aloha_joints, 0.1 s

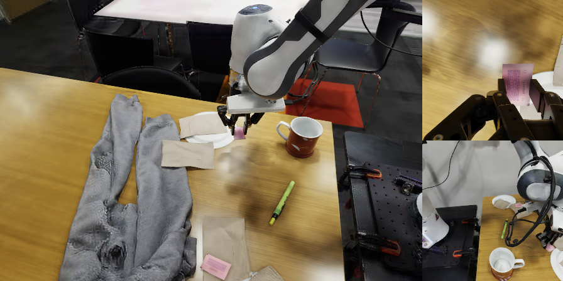R joints -8 23 -6 -128 7 152 49, 532 -140 81, 2 1 -100, 94 35 2, 34. Camera 475 416 605, 17 -68 -72, -97 -24 0
[-0.144, 0.410, -0.106, -2.237, 0.117, 2.661, 0.855, 0.38]

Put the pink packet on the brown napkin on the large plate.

[-0.170, 0.473, -0.102, -2.081, 0.072, 2.548, 0.748, 0.00]
